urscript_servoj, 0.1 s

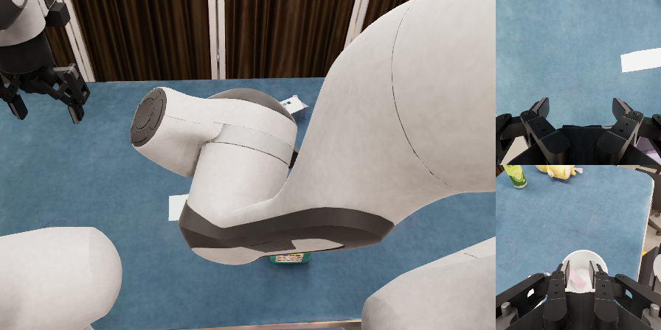R joints 23 -25 36 -160 -23 117 87, 248 -86 188, 28 -58 -77, -90 -43 0, 28. L joints 15 -40 -4 -156 -3 115 -28, 322 312 283, -1 0 -100, -7 -100 0, 85. Camera -171 -2 747, 65 -1 -76, 1 -100 3
servoj([0.3934, -0.4375, 0.6248, -2.7944, -0.3985, 2.0503, 1.5266]) # right
rq_move(172) # right
servoj([0.2685, -0.7009, -0.0724, -2.7187, -0.0488, 2.0103, -0.4830]) # left
rq_move(0) # left

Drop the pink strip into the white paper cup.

servoj([0.4504, -0.5325, 0.6062, -2.7067, -0.3203, 1.8781, 1.4396]) # right
rq_move(49) # right
